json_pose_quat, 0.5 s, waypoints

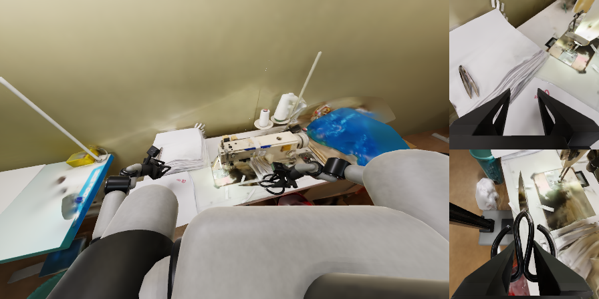R 352 -158 113, -2 62 -78, 100 -1 -2, 33. L 445 380 133, 63 -43 -65, -58 -82 -1, 49. Base. Camera 63 61 669, 68 2 -74, 0 -100 -2
{"right": {"position": [0.352, -0.158, 0.113], "rotation": [0.241, -0.672, -0.662, -0.226], "gripper": 0.033}, "left": {"position": [0.445, 0.380, 0.133], "rotation": [0.120, 0.864, -0.277, 0.403], "gripper": 0.049}, "base": [0.000, 0.000, 0.000]}

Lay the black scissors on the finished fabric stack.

{"right": {"position": [0.318, 0.038, 0.131], "rotation": [0.243, -0.653, -0.683, -0.218], "gripper": 0.000}, "left": {"position": [0.353, 0.273, 0.154], "rotation": [0.225, 0.755, -0.518, 0.334], "gripper": 0.050}}
